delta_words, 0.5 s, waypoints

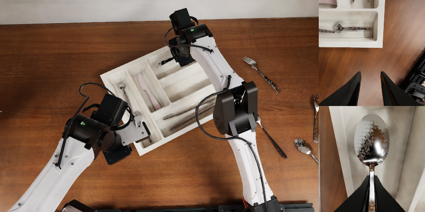R 77 841 538, -9 93 35, 45 36 -82, 8. L -105 757 172, 17 98 9, 47 0 -88, 35. Camera 894, 0 93 37, 100 0 0

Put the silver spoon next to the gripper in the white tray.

R right 4 down 16 away 4 tipnear 1 cw 1 tipright 1 close 8 L up 1 away 1 tipaway 0 open 1
